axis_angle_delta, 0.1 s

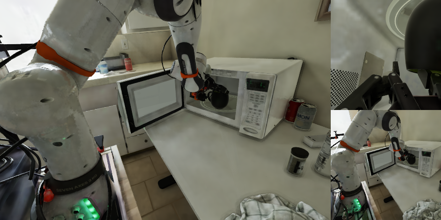R 741 247 164, 84 -19 -51, 13 98 -14, 35. Camera 92 -384 468, 36 84 -42, 90 -43 -9

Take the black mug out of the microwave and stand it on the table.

position: 0.0 0.1 0.2; rotation: 0.45 -0.89 0.07 0.2; gripper: 3.5
